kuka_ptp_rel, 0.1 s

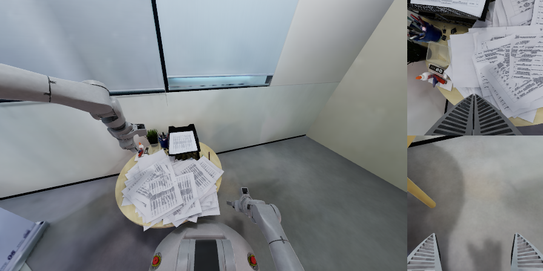R joints -67 1 1 -102 0 -55 0, 425 -227 -89, 49 0 -87, -2 -100 -1, 119. L joints -85 61 152 -112 -56 53 -20, 547 412 280, 33 15 -93, -82 -45 -36, 0. Base. Camera 47 24 756, 82 -2 -58, 0 -100 2

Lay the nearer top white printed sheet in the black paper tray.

L: PTP_REL {A1 4.56, A2 0.63, A3 -1.59, A4 -0.46, A5 -0.39, A6 -0.76, A7 0.92}
